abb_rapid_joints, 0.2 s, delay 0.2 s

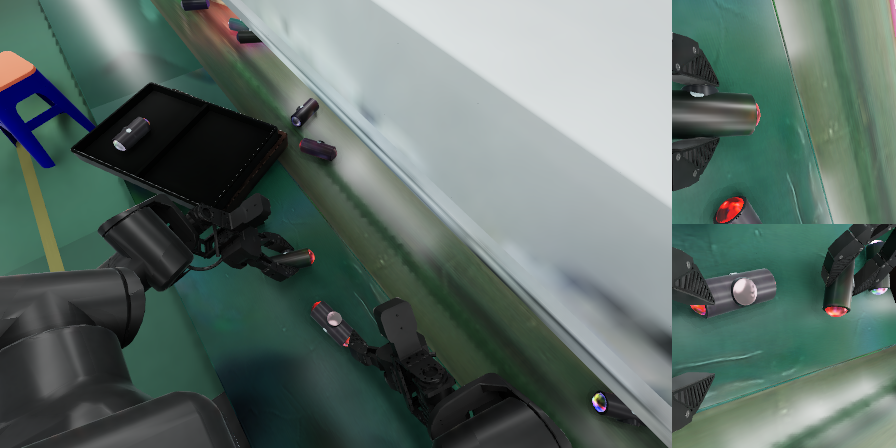R joints -49 -32 65 -122 -56 67 6, 339 103 69, 8 61 -79, 99 -15 -2, 65. L joints 38 19 32 -153 -3 74 -49, 283 335 50, 53 -21 -82, -33 -94 3, 49. Camera 180 -1 764, 30 43 -85, 82 -57 0
T_ROB_R: MoveAbsJ [-49.2,-31.7,64.8,-121.9,-55.6,66.6,5.6], vmax, fine, tool0;
T_ROB_R: g_MoveTo 64.8;
T_ROB_L: MoveAbsJ [38.3,19.4,31.9,-153.2,-2.7,73.6,-49.3], vmax, fine, tool0;
T_ROB_L: g_MoveTo 49.2;

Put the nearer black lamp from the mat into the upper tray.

T_ROB_R: MoveAbsJ [-37.0,-37.0,46.4,-119.7,-70.7,69.0,-13.7], vmax, fine, tool0;
T_ROB_R: g_MoveTo 69.6;
T_ROB_L: MoveAbsJ [35.0,27.3,50.4,-140.1,2.3,68.5,-63.4], vmax, fine, tool0;
T_ROB_L: g_MoveTo 10.1;
